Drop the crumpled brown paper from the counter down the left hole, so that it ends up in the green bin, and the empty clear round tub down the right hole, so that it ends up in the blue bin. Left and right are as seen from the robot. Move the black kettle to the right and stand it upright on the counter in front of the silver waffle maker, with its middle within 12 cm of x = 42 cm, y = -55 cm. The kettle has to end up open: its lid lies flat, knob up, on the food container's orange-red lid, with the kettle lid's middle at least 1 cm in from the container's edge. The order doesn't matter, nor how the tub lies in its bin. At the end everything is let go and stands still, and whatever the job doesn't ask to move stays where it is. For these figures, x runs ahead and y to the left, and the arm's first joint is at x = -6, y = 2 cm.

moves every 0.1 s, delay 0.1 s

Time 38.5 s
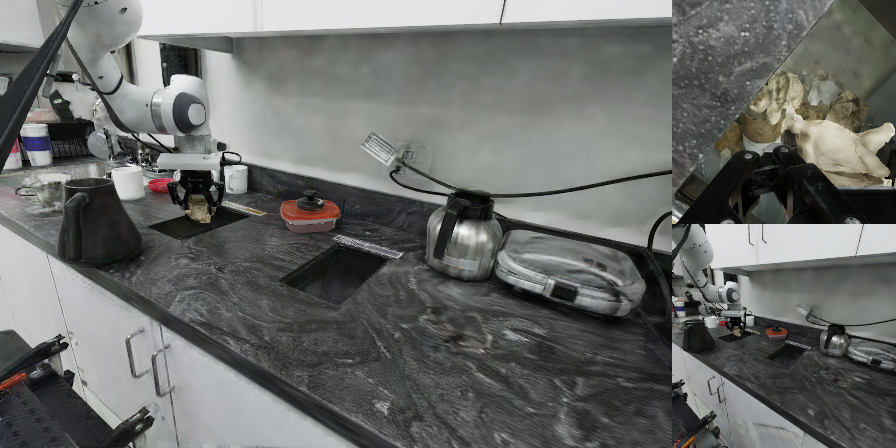C522 R414587461500600499401500485056e402462359

R498500501
hold
hold
hold
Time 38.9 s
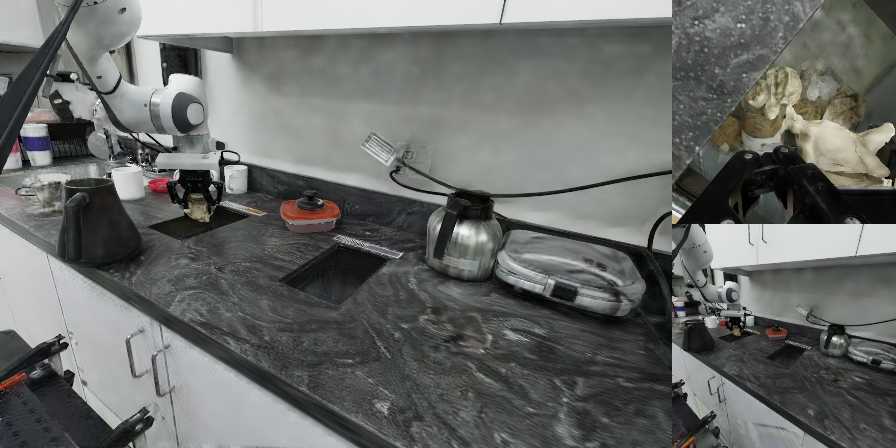C522 R413587462500600500401500485056e402462359

R501501498
R501501498
hold
hold
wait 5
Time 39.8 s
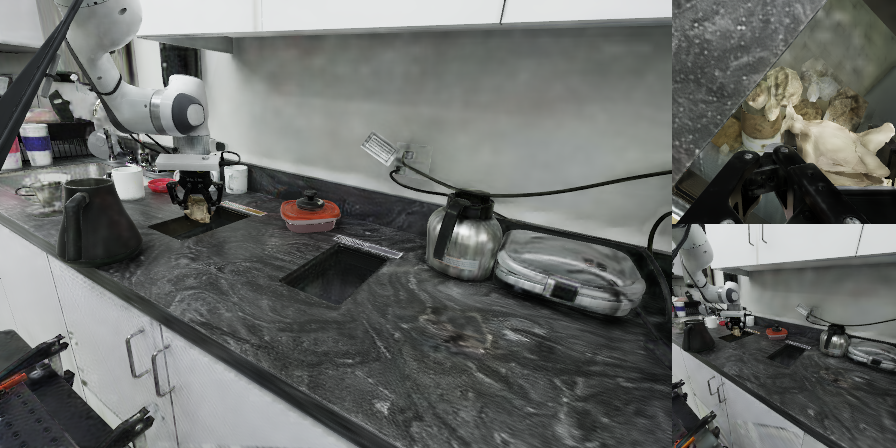C522 R414587462500600500401500485056e402462359

hold
hold
R499499500500500500533
R499499500500500500533
R499499500500500500533
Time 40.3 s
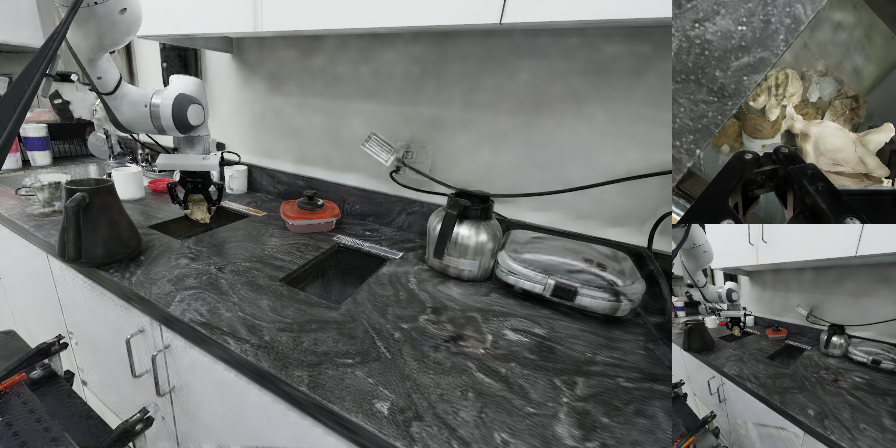C522 R413587462500600500401500485065e402462359

R500499499500500500524
R500499499500500500514
hold
hold
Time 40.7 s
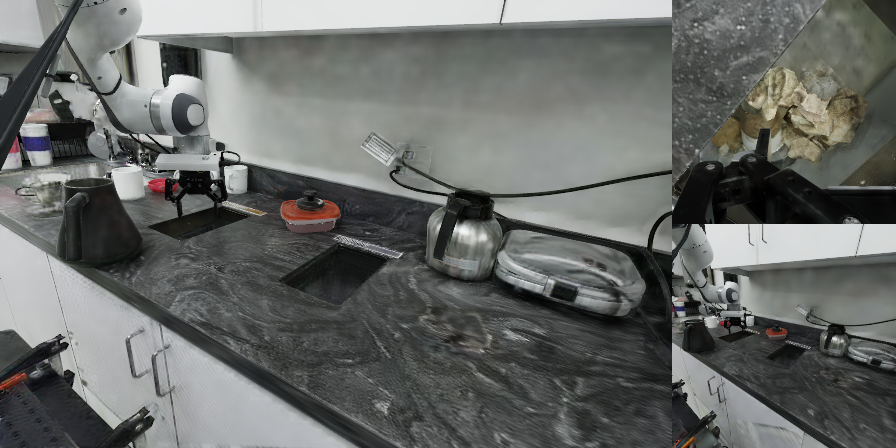C522 R413587462500600500401500485088e402462359

hold
hold
hold
hold
